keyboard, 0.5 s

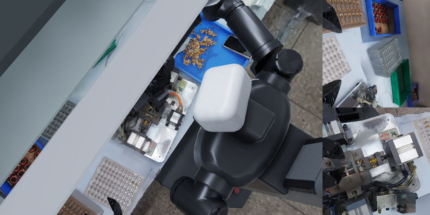R -27 1136 268, -8 98 -20, -70 9 71, 14. L -246 1039 -129, -46 58 67, 82 -1 57, 92. Camera 1288, 0 97 23, 100 0 0

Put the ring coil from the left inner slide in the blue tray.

R> a13 f23 s20 i2 x1
